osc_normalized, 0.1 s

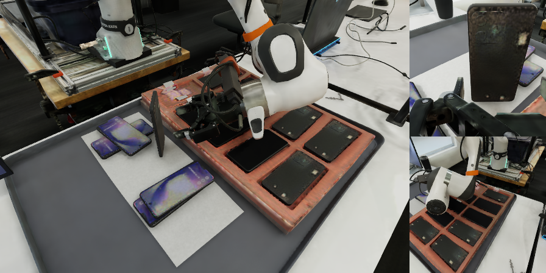R 519 -202 94, -68 -65 -34, -69 72 0, 88. Camera 858 -480 466, -47 54 -69, 74 67 2

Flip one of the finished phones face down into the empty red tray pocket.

[0.000, 0.000, 0.000, 0.000, 0.000, 0.000, -1.00]
